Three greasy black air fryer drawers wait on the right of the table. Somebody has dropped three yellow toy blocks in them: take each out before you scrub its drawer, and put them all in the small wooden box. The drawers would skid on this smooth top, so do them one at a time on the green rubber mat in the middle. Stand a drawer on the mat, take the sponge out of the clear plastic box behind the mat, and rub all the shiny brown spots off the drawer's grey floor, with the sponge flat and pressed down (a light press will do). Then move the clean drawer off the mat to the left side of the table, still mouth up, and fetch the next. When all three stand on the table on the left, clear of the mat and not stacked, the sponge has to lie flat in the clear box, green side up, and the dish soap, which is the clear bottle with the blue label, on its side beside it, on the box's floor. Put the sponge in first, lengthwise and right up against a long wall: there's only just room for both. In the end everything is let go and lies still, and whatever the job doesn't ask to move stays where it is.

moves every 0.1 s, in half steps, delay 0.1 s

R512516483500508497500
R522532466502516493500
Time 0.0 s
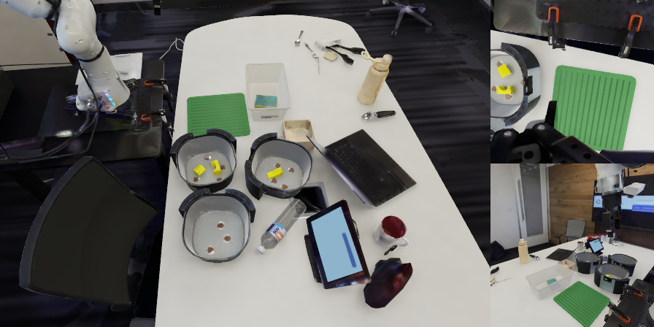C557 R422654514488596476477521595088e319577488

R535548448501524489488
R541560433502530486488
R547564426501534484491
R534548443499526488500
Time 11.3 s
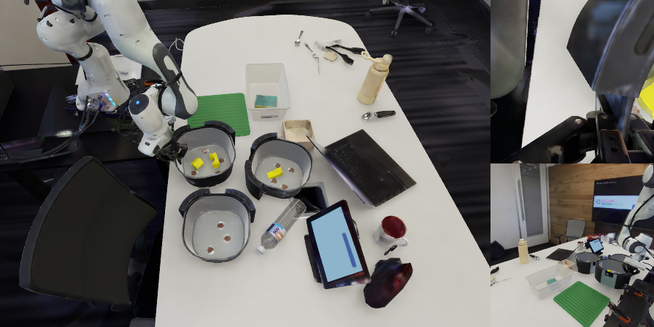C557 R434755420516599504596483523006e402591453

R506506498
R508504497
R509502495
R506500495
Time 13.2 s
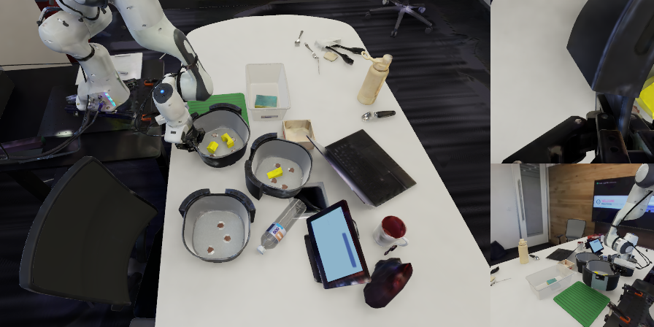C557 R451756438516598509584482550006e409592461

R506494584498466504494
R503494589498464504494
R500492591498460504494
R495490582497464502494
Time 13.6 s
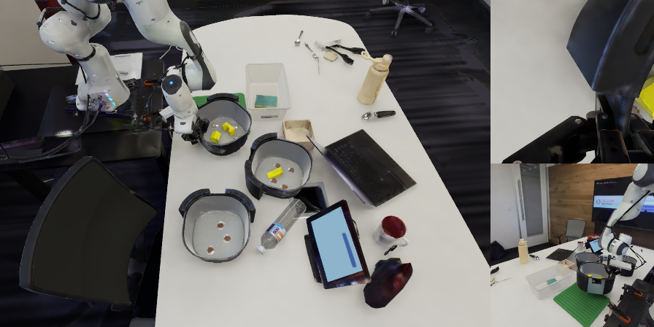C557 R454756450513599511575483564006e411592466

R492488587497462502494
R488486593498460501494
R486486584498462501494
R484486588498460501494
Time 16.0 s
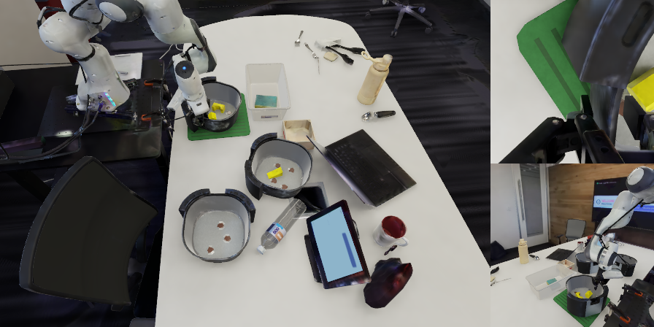C557 R455765482508599515537483591036e419602465

R485510507
R487510503
R492508499
R495506496
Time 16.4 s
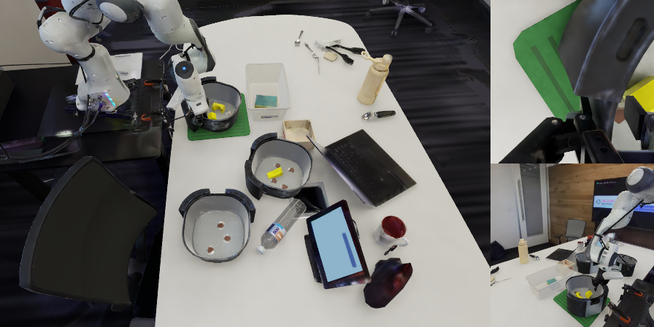C557 R453766484507598516537483591036e420602465

R499502496
R502500496
R503500498
R504476495
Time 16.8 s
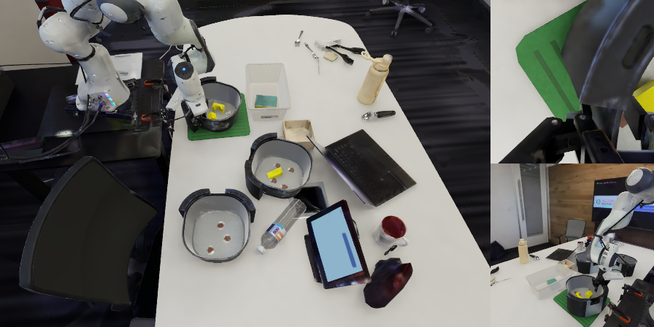C557 R452766483506599516537483591036e420602465

R501452492
R500410487
R496370485
R494350492499498498500
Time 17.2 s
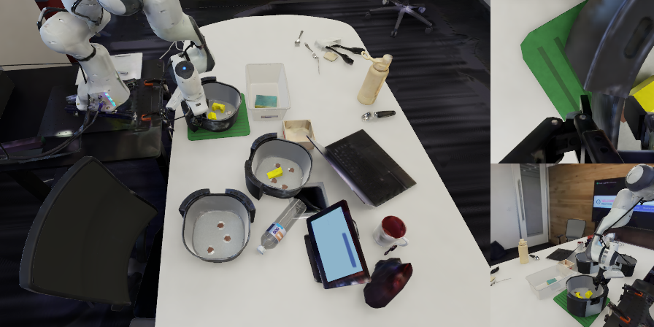C557 R453763482505599516538483591036e417597470

R491342502498496497500
R493372523495482496507
R495406539490468497507
R499446548489460499511
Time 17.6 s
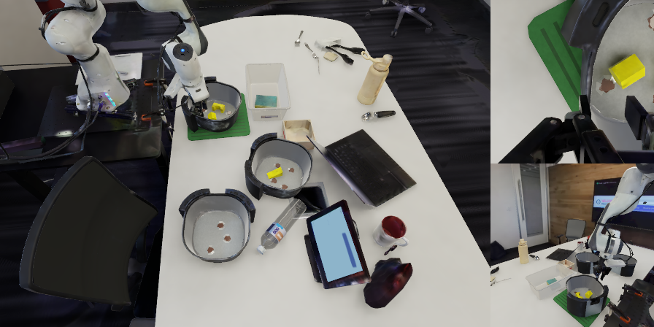C557 R455745481506599514532485593040e405582484

R505472552488456501506
R511488550488454501510
R514492545488454501506
R510494530491466502505
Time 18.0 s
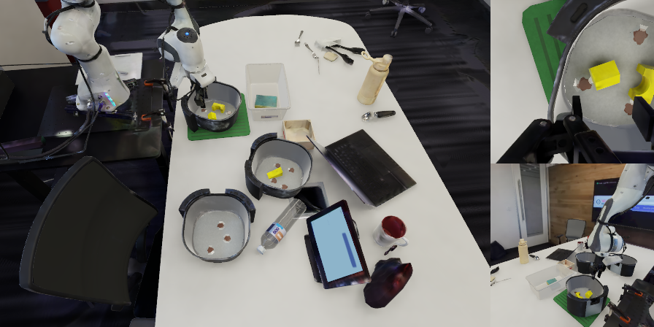C557 R456740489504600508510492599052e400578492

R512494526493470500506
R516496521494472502506
R517496519494474502500
R518496517497478502500
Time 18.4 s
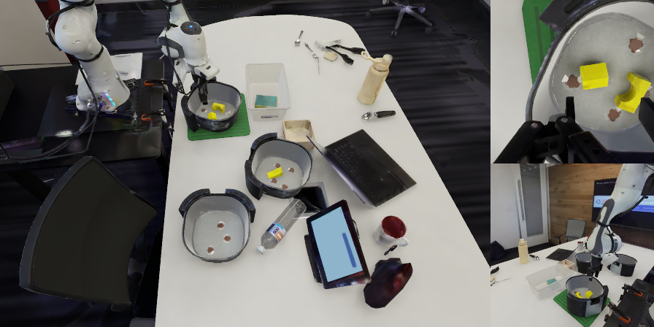C557 R457740494502600504494496600060e400578496

R518498517497482502505
R518500514497482502505
R518500514497482502500
R519502515497482502500
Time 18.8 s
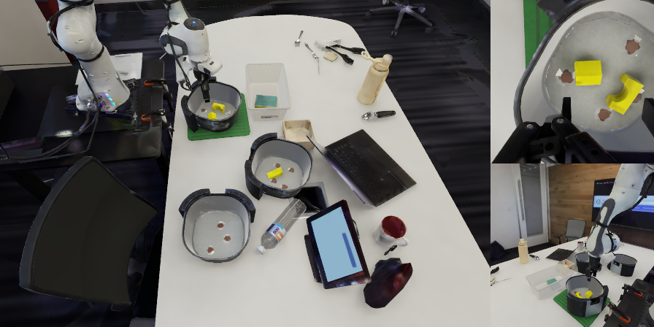C557 R459739497501600502484499599065e399578498

R517502512497486502500
R515504506498490501500
R511504501
R510504497
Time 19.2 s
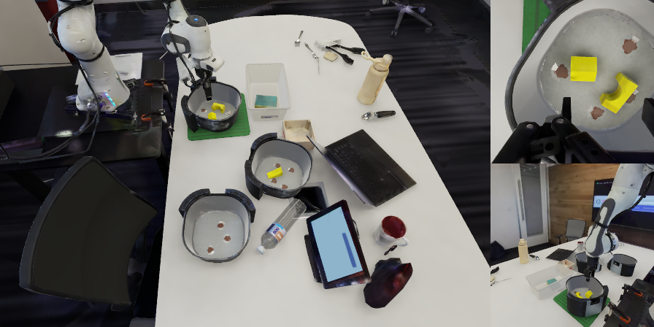C557 R460739499501600500477500597065e399578499

R510504497
R512504496
R510504497
R508504497
R503502498
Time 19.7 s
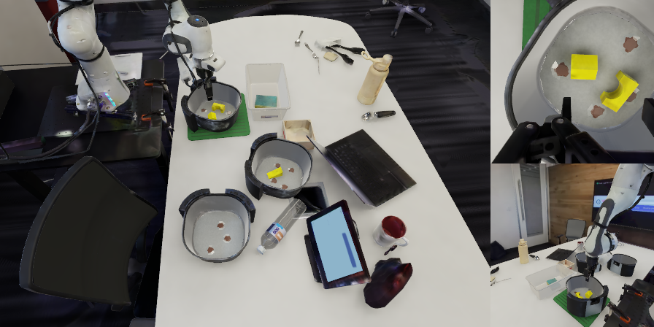C557 R461739499501600500477500597065e400579500

hold
hold
hold
hold
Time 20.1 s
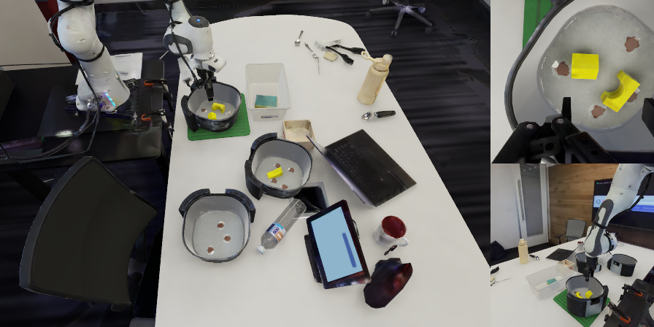C557 R461740499500600500476500597065e401579500

hold
hold
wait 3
R499524498500502500500
R499552496
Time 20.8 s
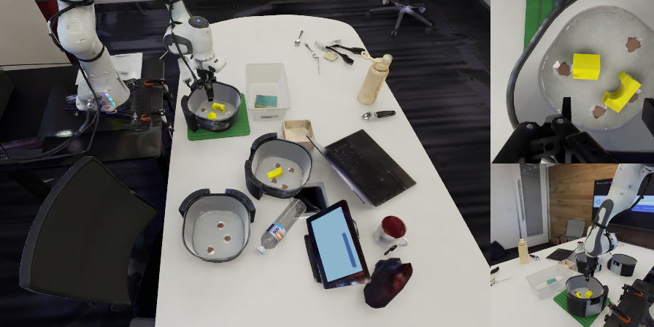C557 R461740498500600500476500597065e402580499

R498580491500504500500
R503602488499506498500
R507616487499508498500
R511594491499506498500
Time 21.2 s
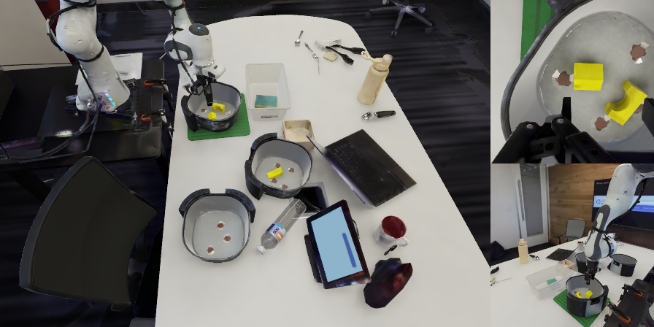C557 R459748497499600500477499597065e408584499

R514590495
R513582497499504496500
R514576499501504494500
R512570499501504494500
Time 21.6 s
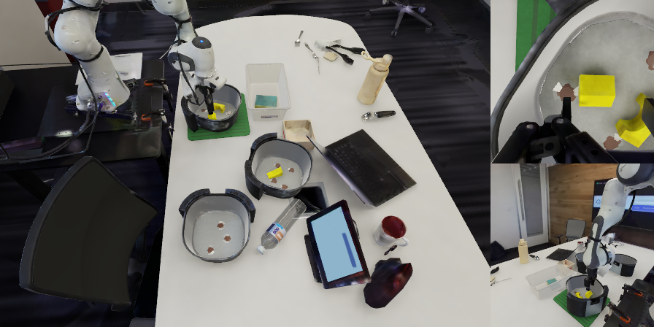C557 R460760496498600500478499598065e418593498

R509558498
R509550498
R509542498
R508536501
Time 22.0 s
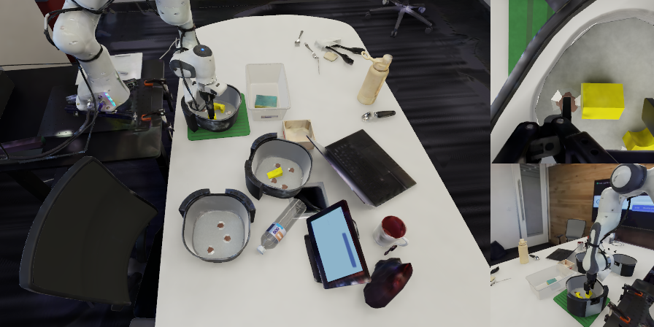C557 R460768496498600501479499598065e424600496

R507532500
R507530500
R506530498
R504530499
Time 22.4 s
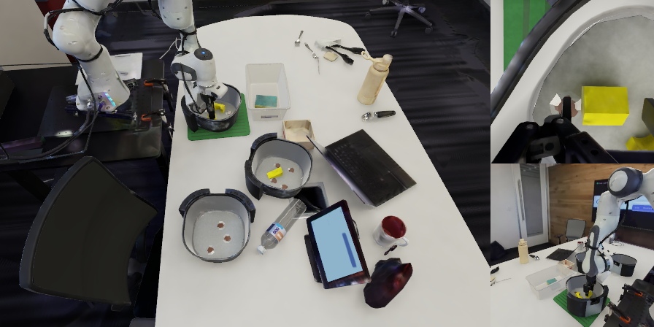C557 R460770496498600501479499598065e426603496

R504524499
R504518499
R504514499
R504510499
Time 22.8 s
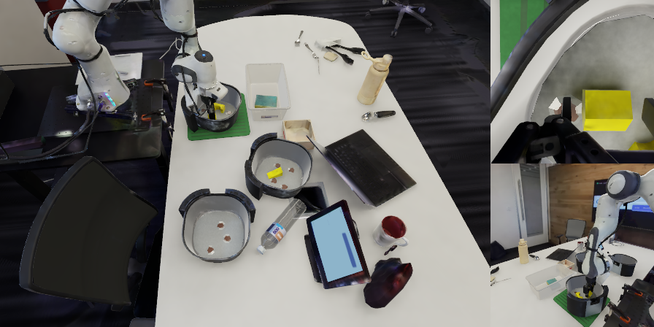C557 R460773496498600501479499598065e427605495

R503508498
R502508499
R500506497499502498460
R500504500499500498460
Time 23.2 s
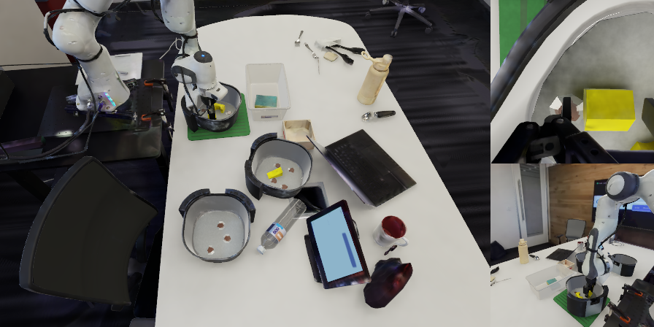C557 R461774496500600501479499598064e428606495

R502500499500500500460
R501500502500500500460
R501498502500500500460
R500498500500500500460
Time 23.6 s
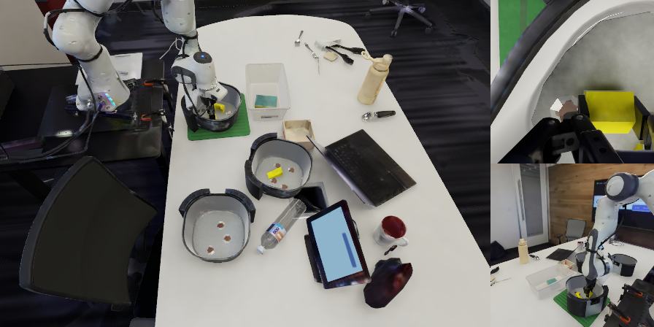C557 R461774496500600501480500598040e428606495

R500498500500500500460
R500498500500500500460
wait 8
R500474500
R500448500
R498404501
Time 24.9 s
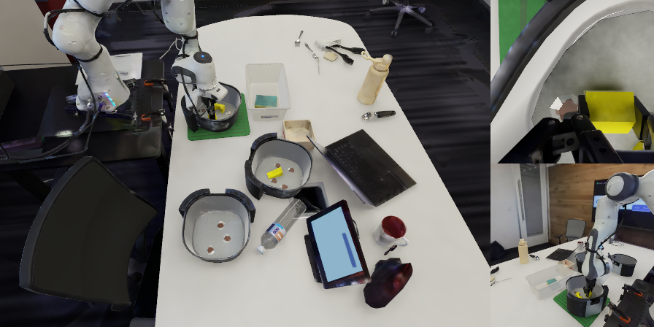C557 R461774496501600501480500598040e427605496

R492364499
R486336498
R483320498
R478360501
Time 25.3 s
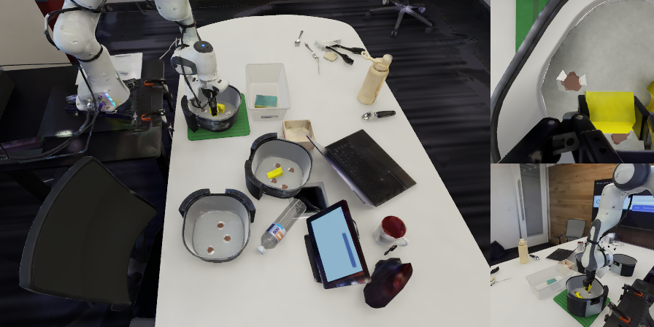C557 R464759496502600501479500598040e419595497

R499380498500504500490
R523398490499506496490
R548430481498506494490
R567454476497506492490
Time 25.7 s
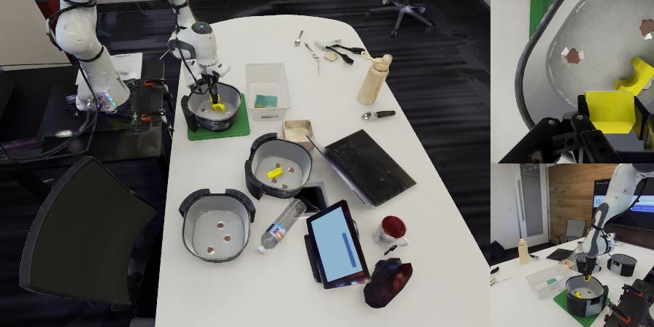C557 R468741495505600501479500598040e406582498

R580476476498508491490
R562492482499506496490
R568502480499506496490
R576510477499506496490
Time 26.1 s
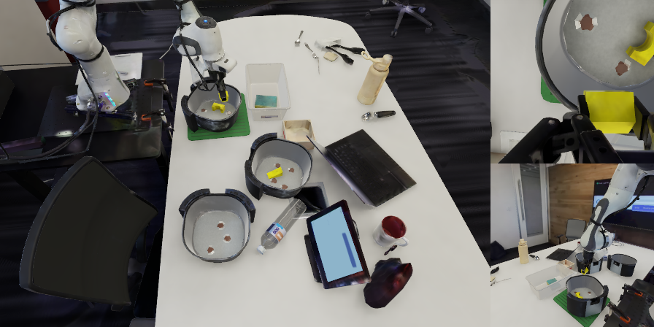C557 R478736493511599501480501598040e404581497

R590512476500506493490
R572512482499504496490
R578514483500504493490
R585514482500504493490
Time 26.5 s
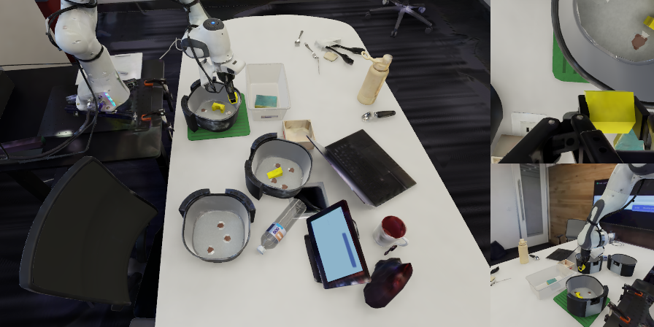C557 R489736490515599501483502598040e408584496

R597512481500504490490
R579512482501504492490
R581514480501504492490
R585516480500502490490
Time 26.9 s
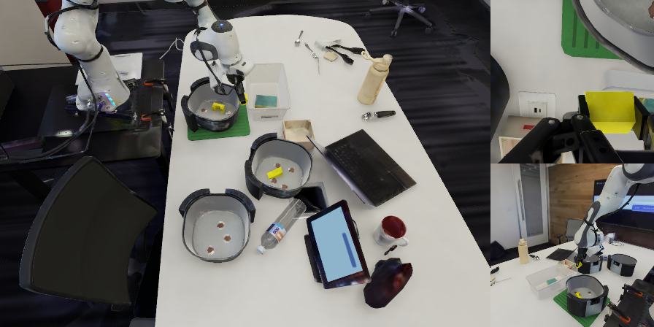C557 R500735487519598501485502599040e413588495

R600514479500502487490
R581514483500502490490
R585516482500502490490
R588516480500502490490
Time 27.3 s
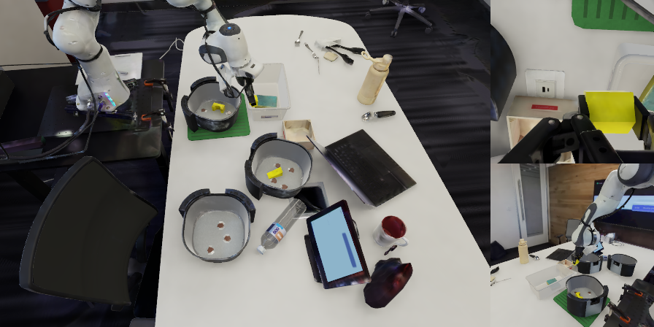C557 R512736484525597501487503599040e418593493

R601514477500502487490
R582514482500502490490
R587516481501502489490
R589516482501502489490
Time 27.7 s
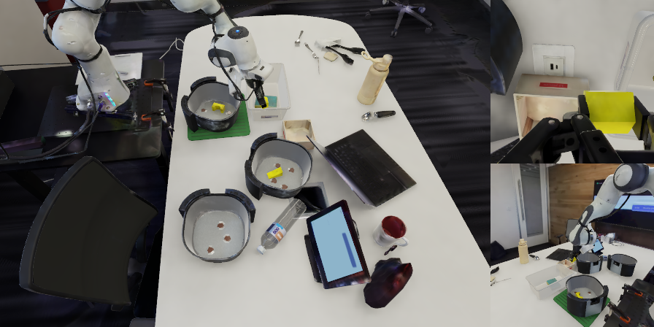C557 R522736482529596500488503599040e422597491

R603514479502502486490
R582514482501502489490
R587516481500502487490
R591518480500502487490
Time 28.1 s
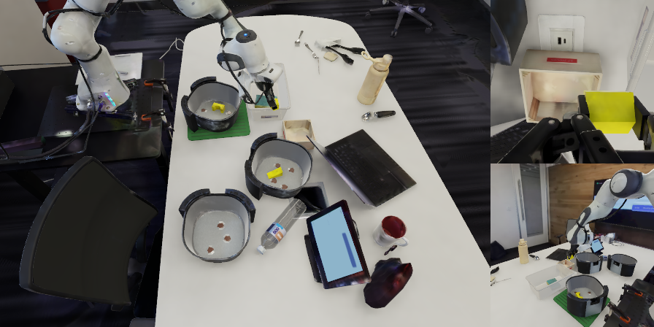C557 R533736479535594501490503599040e426603489

R604516481500502487490
R583516484500500490490
R586518484501502489490
R591518483501502489490
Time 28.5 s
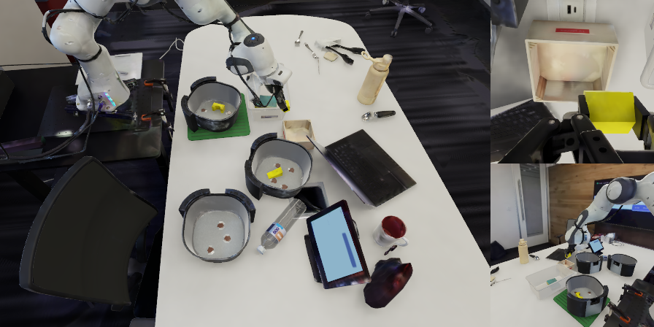C557 R546736476541591500491504600040e430610488

R601516480503502488490
R583516484501502492490
R582522485501502492490
R576526487502500493490
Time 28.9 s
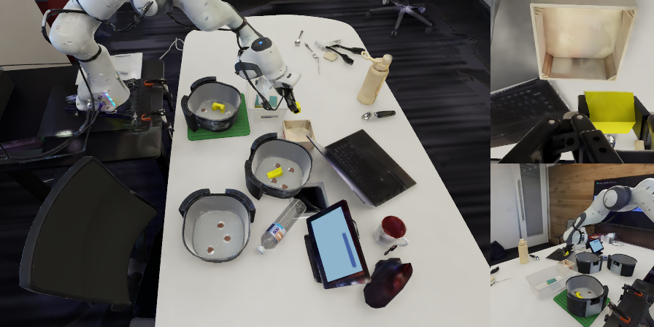C557 R556736474546589500493504600040e433617486

R574526488502500493490
R567526489502500493490
R560524489
R544522494
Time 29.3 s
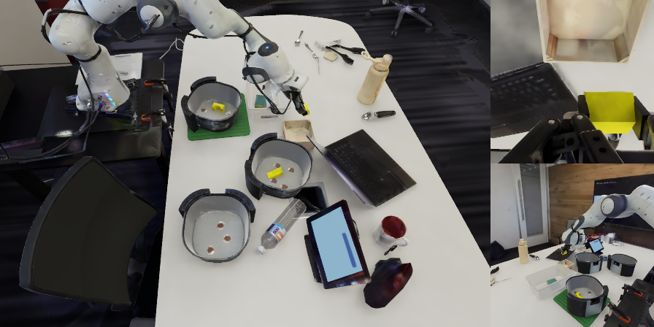C557 R565737472550587500494503600040e436625485

R535524496502500499490
R527526499
R523530500
R520532500
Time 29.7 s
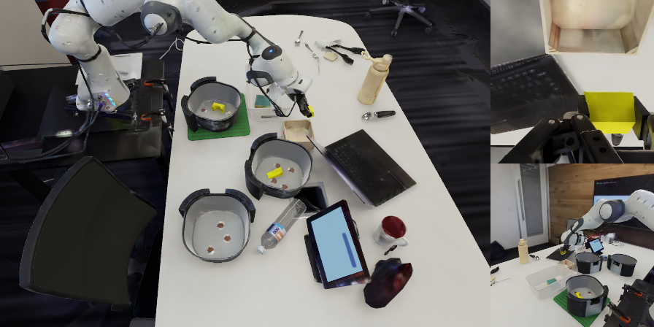C557 R570739471551586501494503600040e437630485

R520530500500500500490
R520530500
R517526499
R513522500
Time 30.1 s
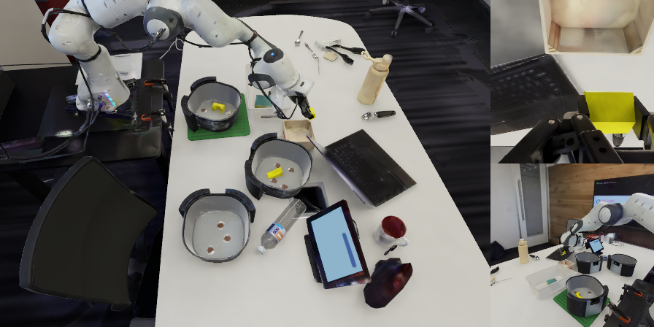C557 R572741471552585501494503600040e438634485

R508518501
R506514501
R503512500
R503510500
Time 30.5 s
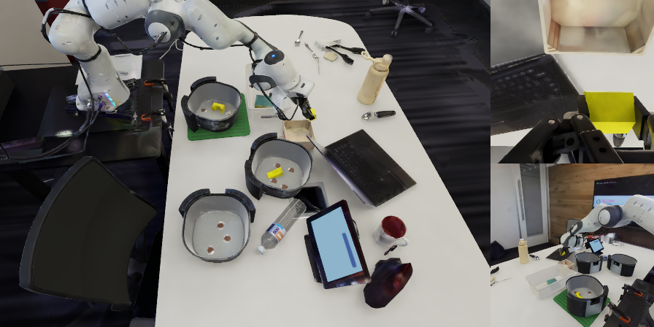C557 R573742471552585501494503600040e439636484

R502508499
R502506499
hold
hold
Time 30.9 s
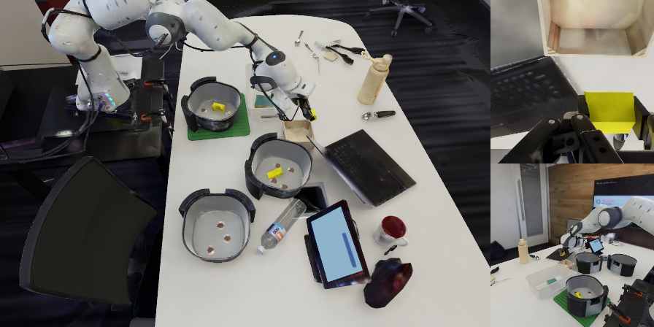C557 R573744471551586501494503600040e439638484

hold
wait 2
R494522499
R492546496
R491574495500500503490
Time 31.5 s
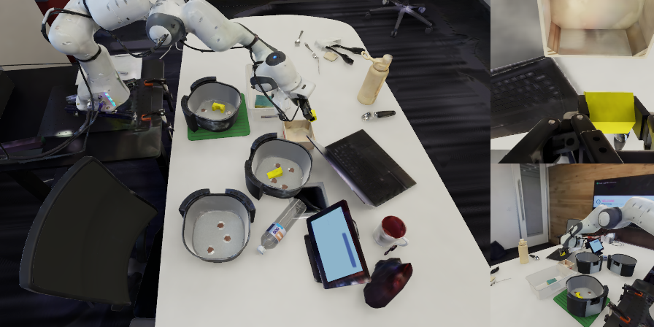C557 R573745471551586501494503600040e439639484

R494592492
R500584493
R505582496
R510578497
